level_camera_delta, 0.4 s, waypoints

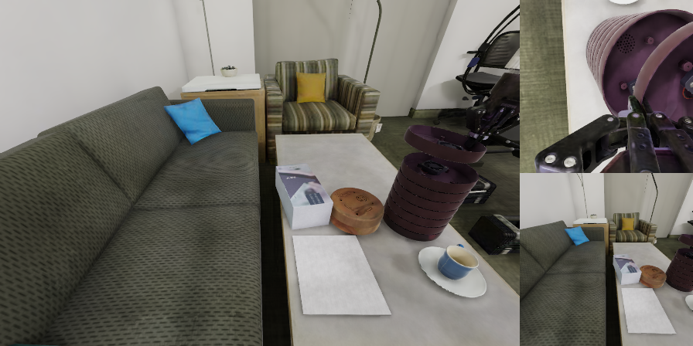R 550 254 497, -21 98 -1, -98 -21 3, 4. Camera 547, -2 55 83, 100 3 0

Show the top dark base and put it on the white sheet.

R411417462492496559496
